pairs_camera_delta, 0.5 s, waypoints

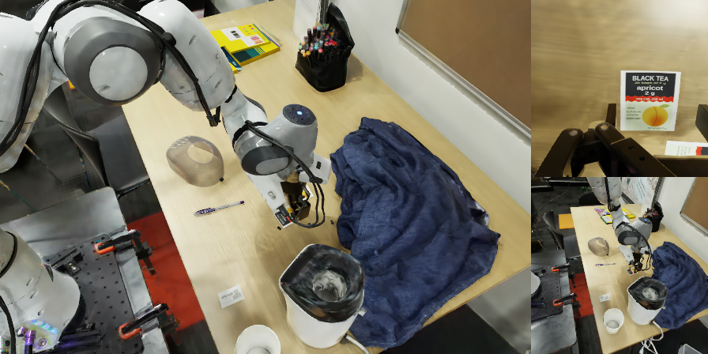R 62 88 1058, -2 64 77, -50 -67 54, 74. Camera 904, 0 -63 -78

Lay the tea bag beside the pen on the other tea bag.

position x=+1 y=+24 z=+22 rotation rx=+0.4 ry=+0.9 rz=-0.8 grip=-1
